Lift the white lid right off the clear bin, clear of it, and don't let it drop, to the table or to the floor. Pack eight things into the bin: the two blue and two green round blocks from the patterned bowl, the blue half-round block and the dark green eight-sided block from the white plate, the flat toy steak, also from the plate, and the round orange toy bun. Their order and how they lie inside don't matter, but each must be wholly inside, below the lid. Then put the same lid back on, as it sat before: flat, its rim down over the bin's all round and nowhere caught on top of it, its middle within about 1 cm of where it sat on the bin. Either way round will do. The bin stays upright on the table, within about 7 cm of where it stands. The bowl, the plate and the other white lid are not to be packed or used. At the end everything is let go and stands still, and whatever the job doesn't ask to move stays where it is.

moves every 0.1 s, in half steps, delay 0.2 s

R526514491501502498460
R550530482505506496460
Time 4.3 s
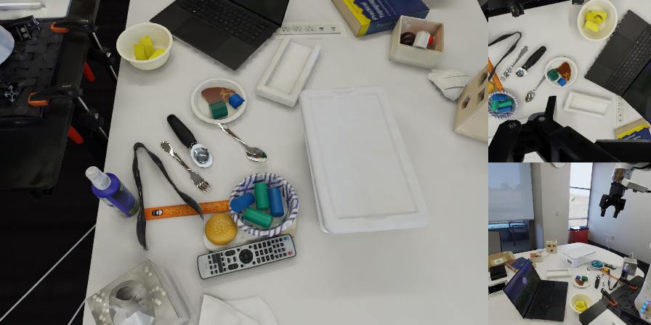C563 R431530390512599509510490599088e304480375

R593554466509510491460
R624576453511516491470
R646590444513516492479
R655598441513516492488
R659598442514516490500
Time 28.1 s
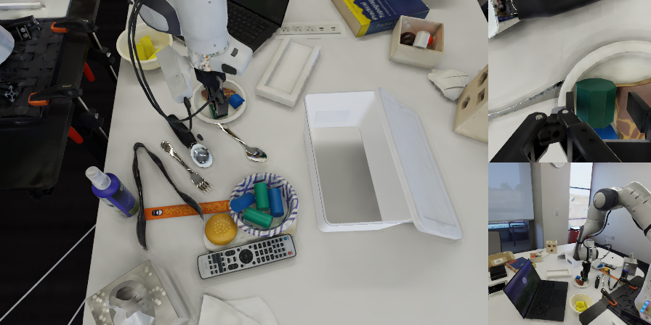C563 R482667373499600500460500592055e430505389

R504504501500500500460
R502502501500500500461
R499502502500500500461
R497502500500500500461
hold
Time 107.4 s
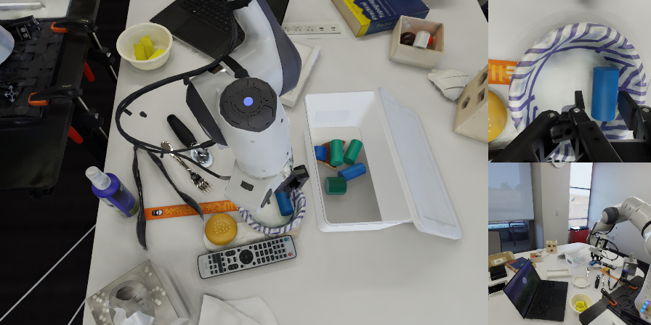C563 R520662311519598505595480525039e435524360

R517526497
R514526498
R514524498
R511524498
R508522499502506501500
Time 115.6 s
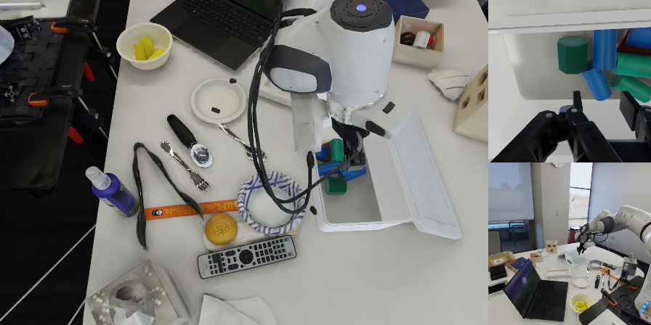C563 R557646327523597495501505600043e438536364

R315440446508526523534
R300468446509526521525
R299494448512526518516
R306506448510524514507
R315522449509524511500
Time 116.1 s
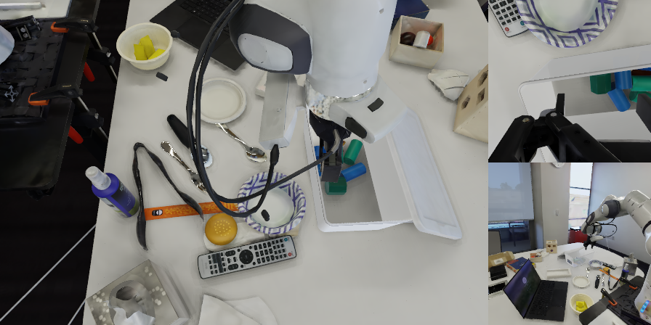C563 R536632315512599494513505599076e433513363

R324532451510522510500
R333544452510520507500
R340552452508518506500
R355562455508518506500
R367570462508520506500e483498456
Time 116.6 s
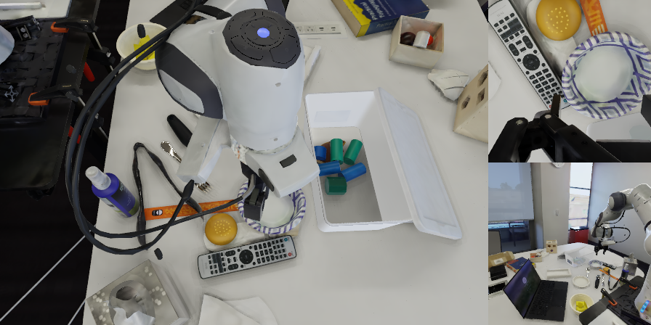C563 R507640302503600496525503597080e428504358

R410570478508518503500e493516461
R447572492507514500500
R477550501504508498500
R492528504502506497500
R502508504502506497500
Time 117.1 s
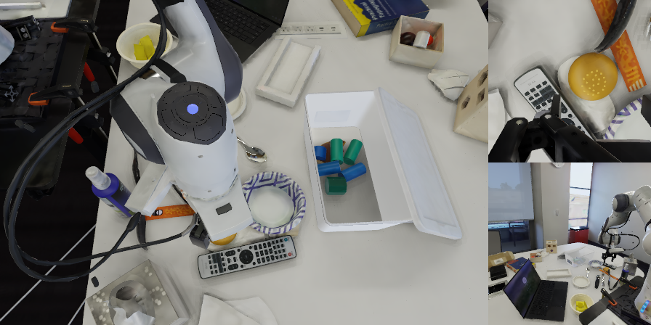C563 R488654295498600499534502594080e426506351

R502498501502506497500
R501496498502506497500
R501496498502506497500
hold
R497496498
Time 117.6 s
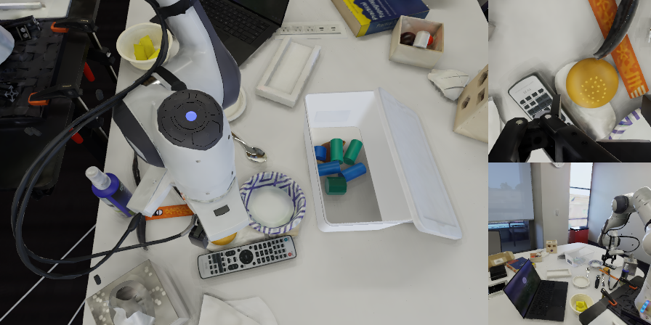C563 R487657296499600499535501594080e427508350

R497498498
R497498498
R497498498
R497498498
R496498499
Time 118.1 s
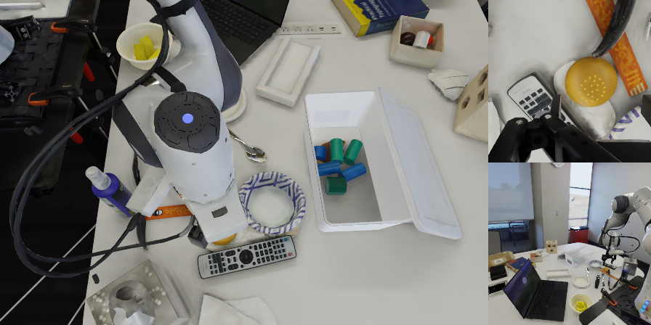C563 R488657296500600500536500593080e427508350

hold
hold
hold
hold
hold
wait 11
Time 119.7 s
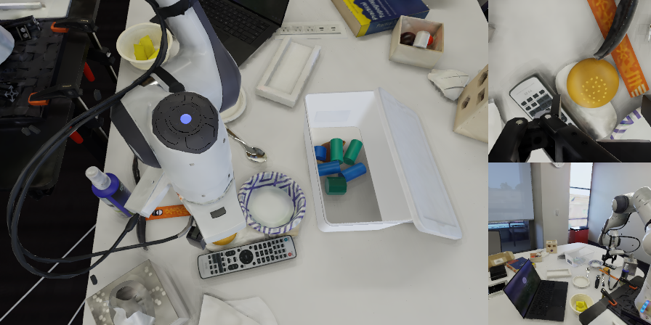C563 R487656296500600500536500593080e427508350

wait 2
R502506501
R502512501
R502518501
R503524500
R504528501
R506534499
R507538500
R508534499
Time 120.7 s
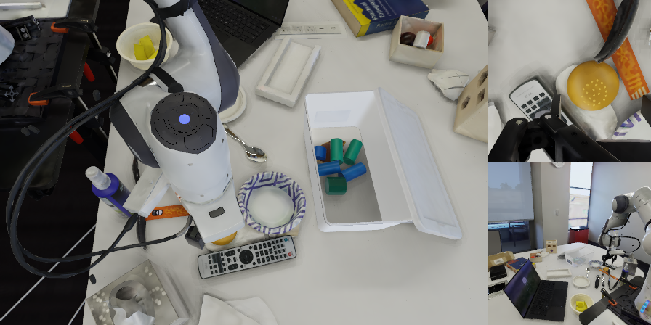C563 R486657296499600500536500593080e427508350

R510534497
R512534497
R513536495
R516538494
R516540494
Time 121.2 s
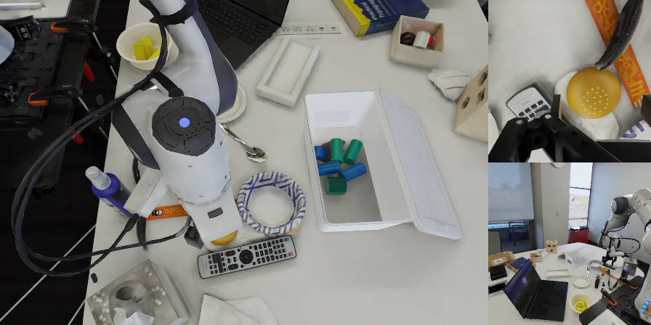C563 R485660297499600500536501593080e428510350

R519540494
R520536492
R520536492
R519538491
R519540491
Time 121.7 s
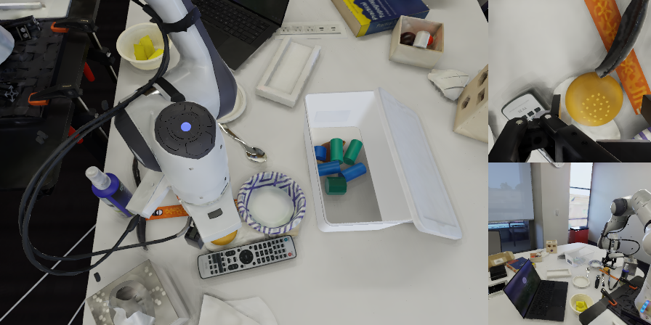C563 R485663297498600499536501593080e429512350

R519542491
R519542491
R519536491
R519536491
R519538491
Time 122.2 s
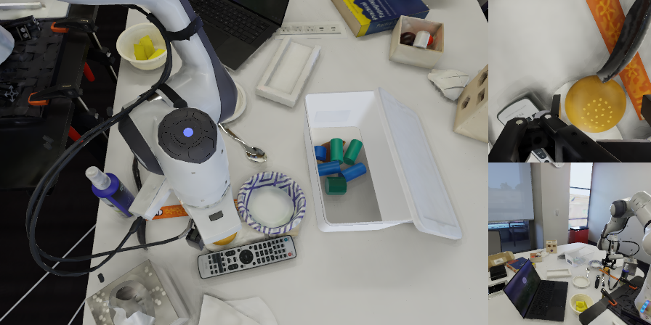C563 R485667297498600499536501593080e429515349

R520540492
R519542491
R519544491
R519538491
R519534491
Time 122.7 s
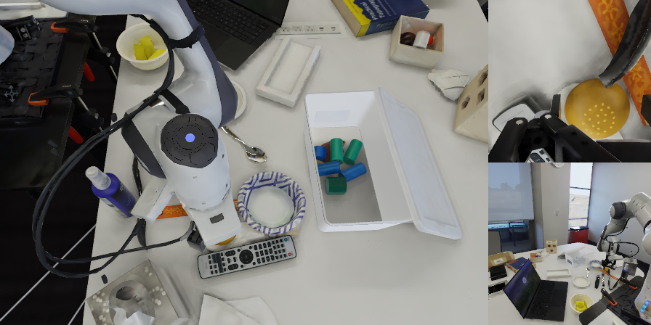C563 R485670297498600499536501593080e430517349

R520532492
R519528494
R517526493
R517522493
R517520493
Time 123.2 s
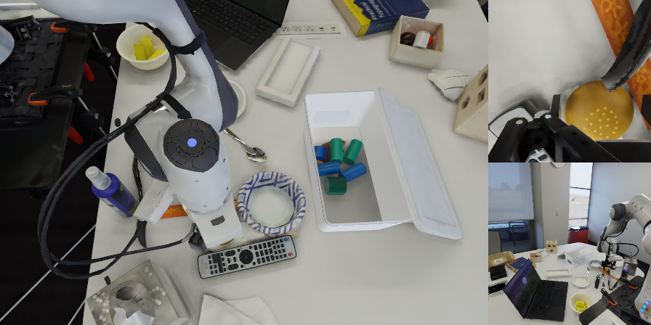C563 R485672297498600499536502593080e430519348

R517518493
R516516494
R513516495503500500460
R511514495503500500460
R510512497503500500460
R510512497503500500460
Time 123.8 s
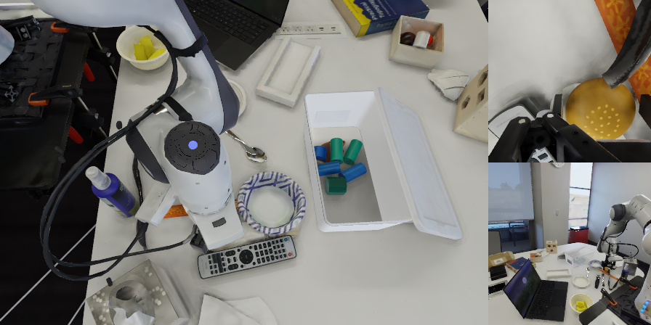C563 R486672296499600499536501593073e430520348

R508512499503500500460
R507512497503500500460
R503512500
R500500500500500500490
R500500500
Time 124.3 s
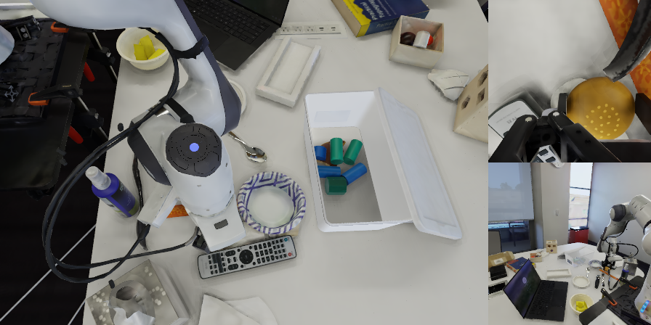C563 R487672296500600499536501593069e430521347

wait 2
R499500504
R499500509
R499500509
R499500509
R499500509500500500514
R499500509500500500509
R499500509500500500509
R497500508
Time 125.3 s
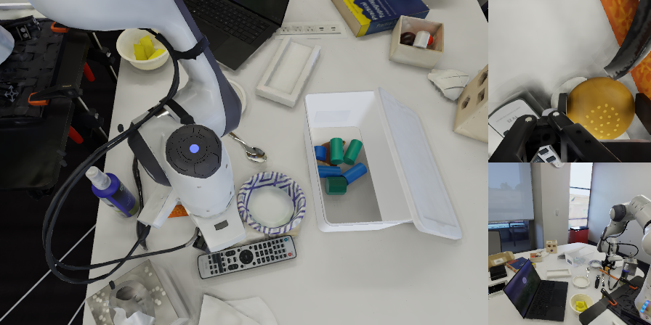C563 R487673296500600500536500593072e430521347

R496498502
R496496499
R495496497
R497496498
R497496498
R497496498
R497494498
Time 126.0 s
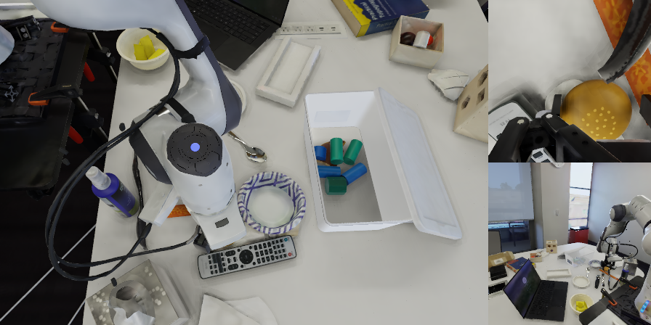C563 R487673297500600500536500593078e430521347

R502498497499496502500
R508500496502492501500
R512502494502490501500
R512506494502492501500
R512508494502494501500
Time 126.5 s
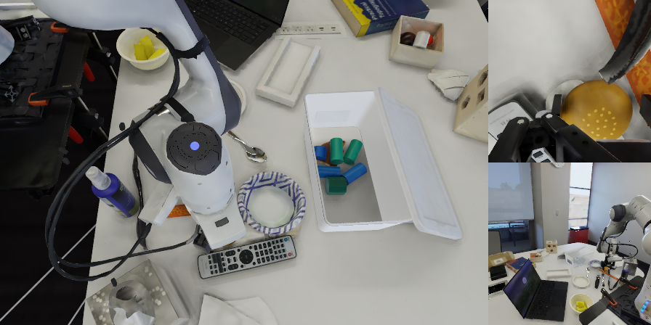C563 R487673297500600499534500594078e431521347

R509508494
R509508494
R509508494
R509508494
R509508494
R508508496
R505508496503498502460
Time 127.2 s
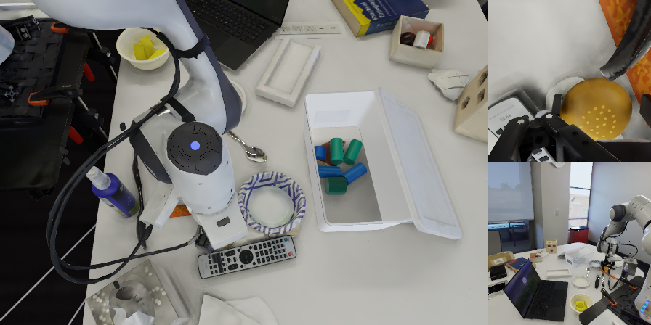C563 R488673297501600499533501595078e431521347

R501506496500498503460
R498504496502498501460
R497504498500500500460
R496504499500500500460
R497504500500500500460
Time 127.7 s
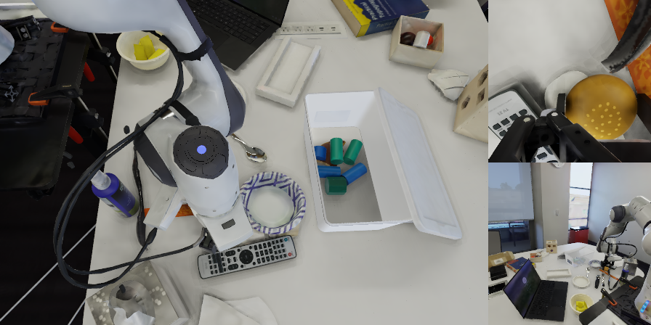C563 R489674296500600500531500595071e431522347

R496504502
R496504502
R496504502
R496504502
R496504502
R496502502
R496502502
R496502502
R496502502
R496502502
R496502502
R496502502
R493490503
R492476501
R489462502
R486450502
R491424506500500497490
R499400512499500494490
R529372528497498490490
R553354543497496488490
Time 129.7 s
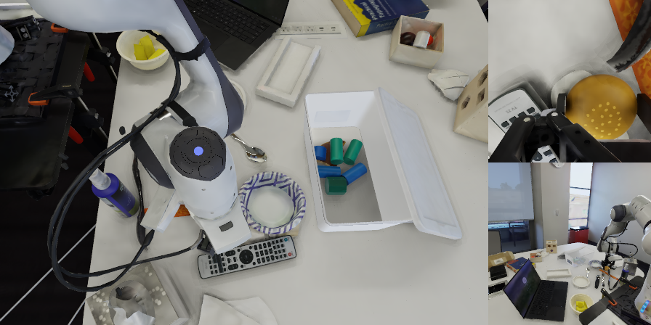C563 R489671295500600500531500595071e430520347

R579350561497496488490
R593354573498496489490
R602364578497498490490
R604374574497500490490
R613388569495500489490
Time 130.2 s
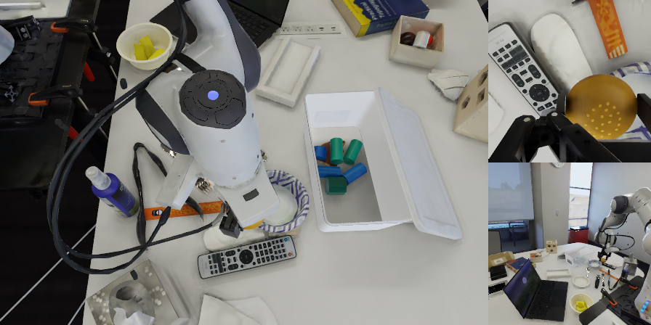C563 R503651301509600498528499596071e428509352

R623398565495500489490
R633418565494500488490
R642434567495500487490
R650462568495500487490
R657488565494500488490
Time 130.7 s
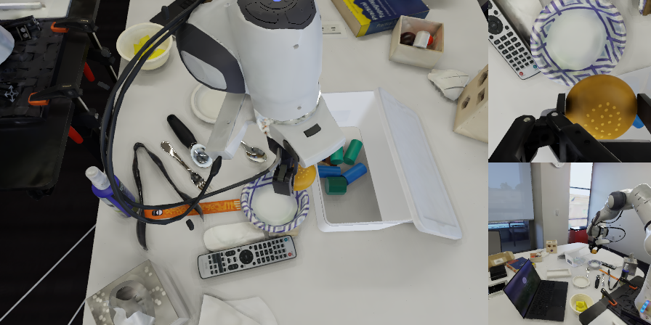C563 R526634314517598497526499597071e429506361

R653526560492500487490
R650556555492500484490
R613582539492500487490
R580594522494500488490
R552588510494500491490
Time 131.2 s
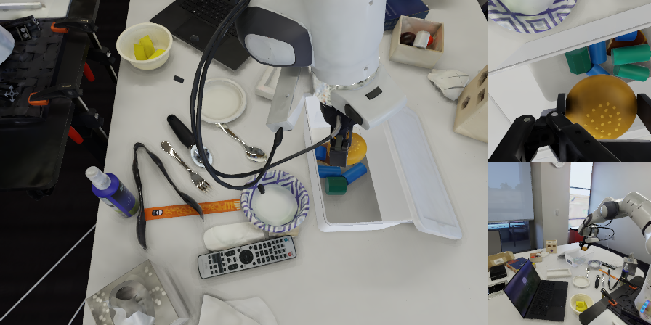C563 R550635326525597495524498597071e435519365

R542574503494502491490
R538554502495502489490
R535538503497502490490
R534524504497502490490
R533514506499502492490
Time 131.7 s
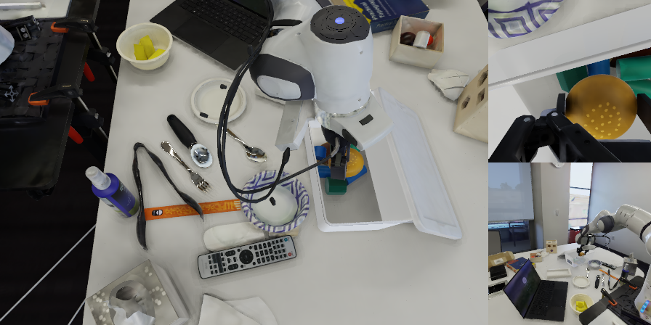C563 R554654327526596494524500597071e438538365

R530504506499502492490
R529500508499502492490
R526494509497502493514
R525492510497502493513
R525488510499502494513
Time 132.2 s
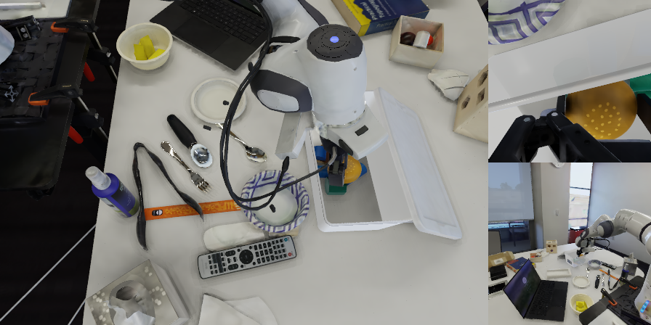C563 R555660326527596493524500597071e438545364

R523486509499502494507
R521484508
R519484508
R517484510
R518484513
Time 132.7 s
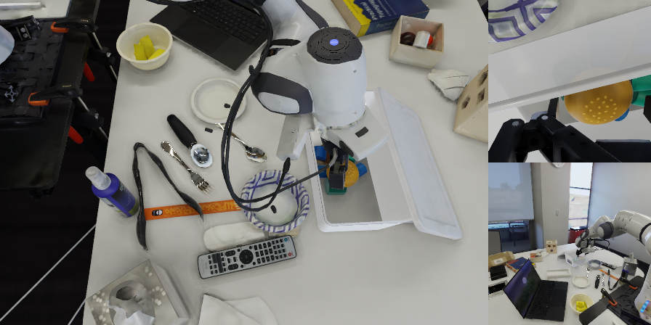C563 R556660326528596493524500597084e438546364

R516488512
R509492511
R504498508
hold
hold
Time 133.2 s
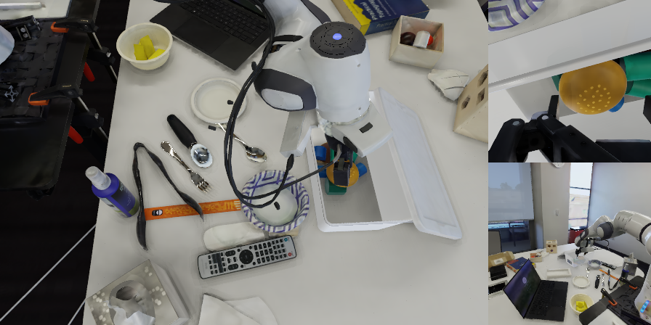C563 R558658328529595493525499597083e438546364

R498500496
hold
hold
hold
hold
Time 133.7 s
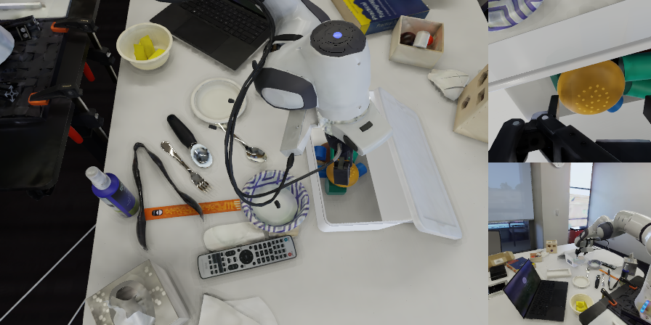C563 R558659328529595493525500597083e438546365

hold
hold
R499478502
R499454502
R493414500501492506500
R484380501502484511500
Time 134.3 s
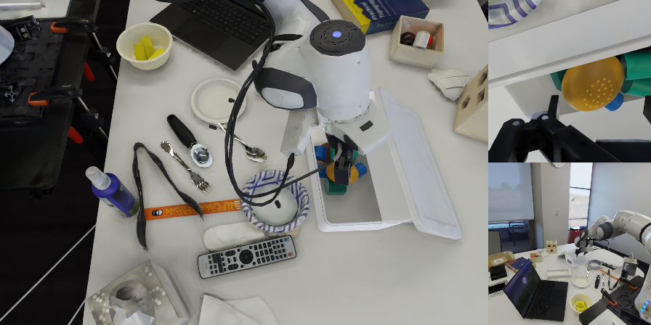C563 R559658327530595492525500597083e438545365

R444370489502468521461
R403376478502454531461
R360418462502450536464
R332456454503450534474
R319492457504454532483
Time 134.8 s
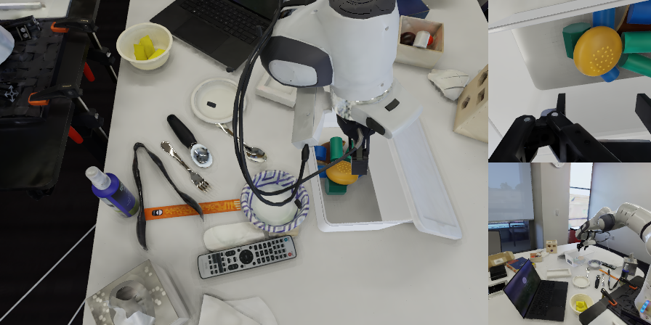C563 R557640323526596493512504599066e437532364

R315512466506456529493
R324530475505454528500
R336538479506452526500
R378556492505454523500
R417570502503458520500
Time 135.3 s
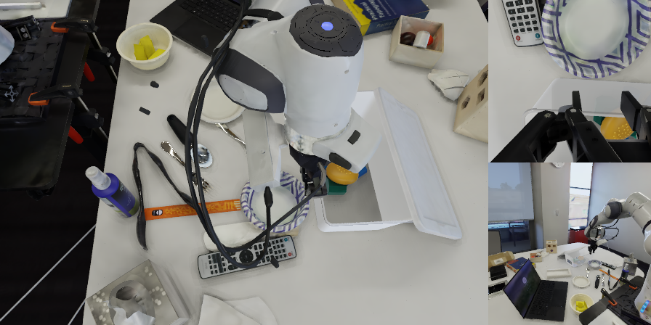C563 R529643310509600497487504599045e433517357

R456572513503468512500
R483574517504478508500
R498574513503486502500
R509572504503490500500
R514564498502490497500
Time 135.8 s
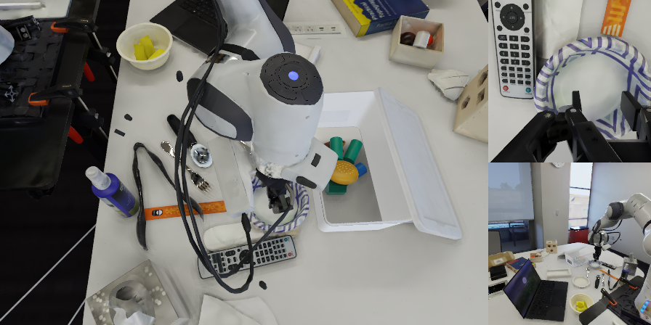C563 R514656309499600499470501596045e432519354

R517556497502492497500
R515542496502492497500
R513532495502492497500
R508518496503492495500
R503510495505494496500
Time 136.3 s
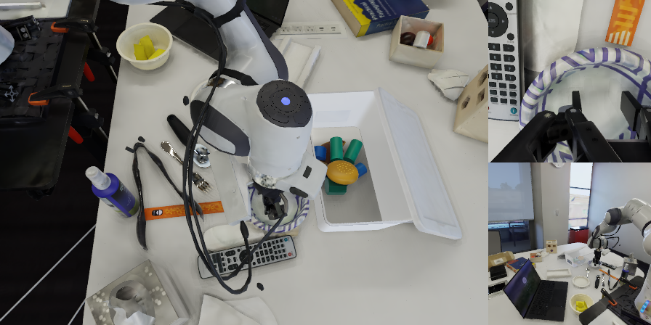C563 R513668309498600498469501595045e434527353

R495502494505494496500
R490498493504494498500
R483498496504494498500
R478498499504492498500
R474496501504492498500
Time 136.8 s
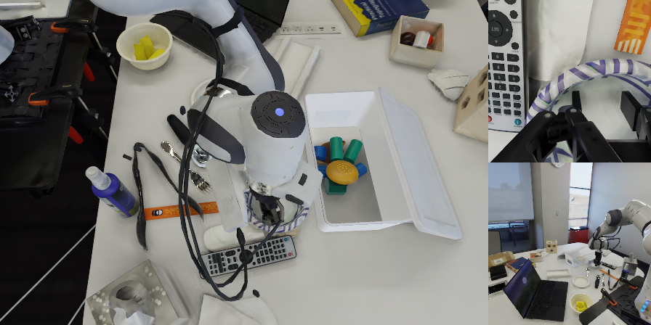C563 R512670307499600498469501595045e434529352

R472492502504492498500
R470488504506494499500
R468484507506494499500
R473484510506494499500
R481484513506494499500e485468477
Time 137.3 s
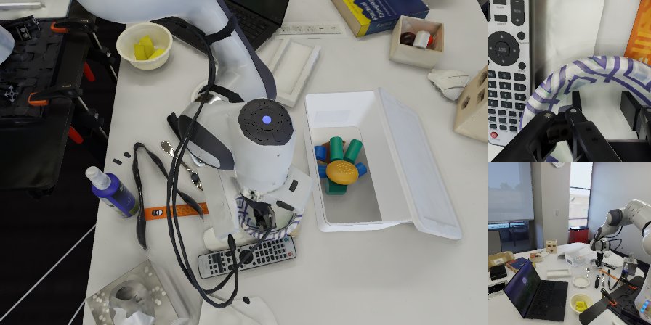C563 R508672304499600497469502595045e433528350

R485484514506494499500e485472477
R490484515506494499500
R490484515506494499500
R490486515506496499500
R492486511504496501500
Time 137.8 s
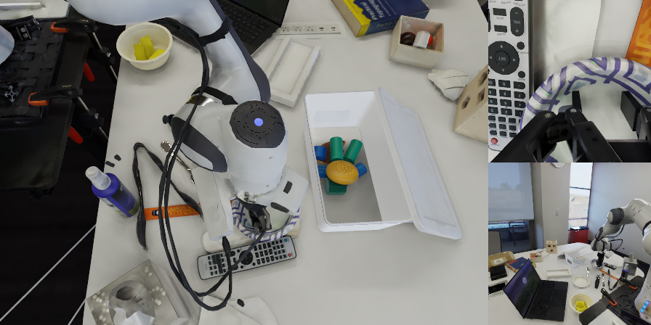C563 R506671304499600498468502595045e432527349

R495486507
R500490503
R500496503
hold
R500504500
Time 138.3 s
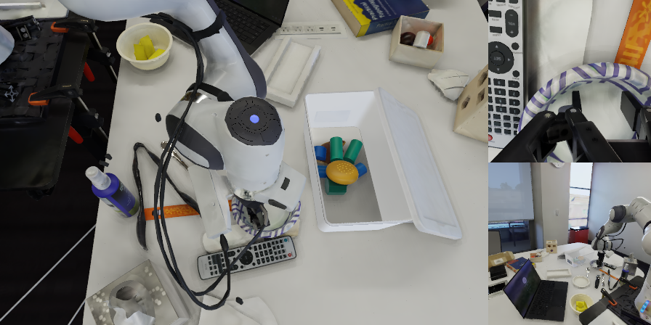C563 R505669305500600500467500594045e431524347

R500504497
R500504497
R501504498
R501504498
R501504498
R501504498
R501504498
R502502497
R502502497
R502502497
R503502495
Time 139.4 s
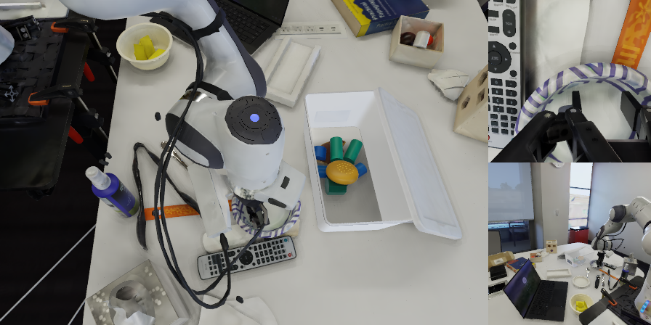C563 R505669306499600500466500594045e431524347

R503502495
R503502495
R504502498
R503504500
hold
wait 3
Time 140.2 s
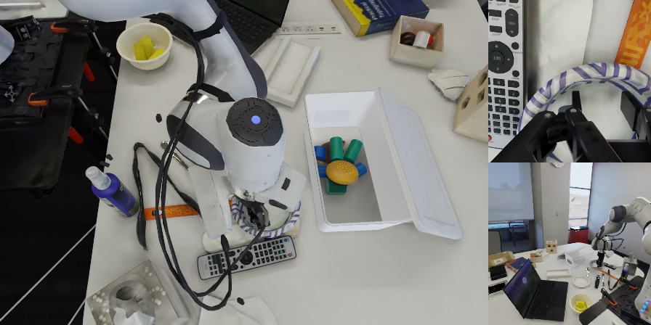C563 R505670305499600500466500594045e431524347

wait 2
R507476505
R513454507
R522426511501502498500
R526404516
R534382522507514497500
R540368526512526494500
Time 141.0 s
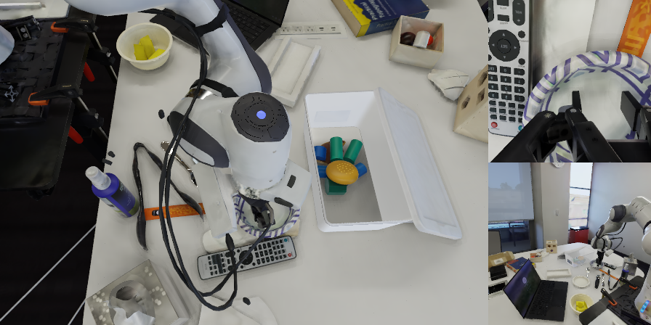C563 R508665305500600500466500594045e431522347

R546360533517536493500
R549356538520540490500
R543374536520536490500
R536394536519532491500
R517434527513522495500
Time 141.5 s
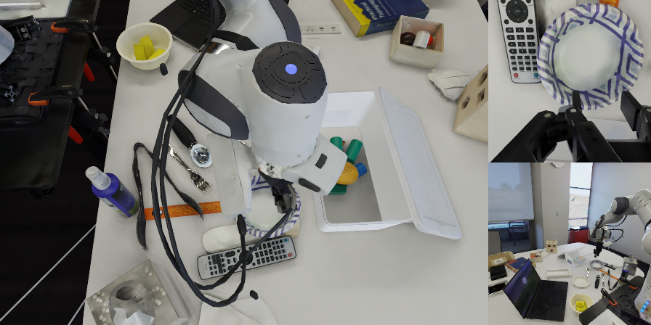C563 R518643308505600506479496598045e428511349

R505464521510516497500
R497484515507510497500
R495492514506508499500
R495494514506508499500
R495494514506508499500
